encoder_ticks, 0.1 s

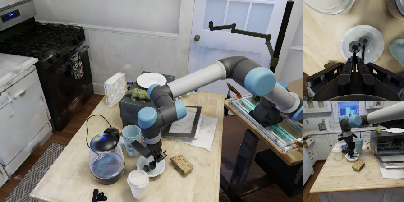R joints -180 -37 48 -91 -94 -21, 777 116 86, -19 -7 -98, 36 -93 0, 9. Camera 1084 805 951, -31 -75 -58, -92 38 0
0,1631,2595,1015,976,1810,9

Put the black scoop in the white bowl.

1,1644,2611,990,976,1811,0
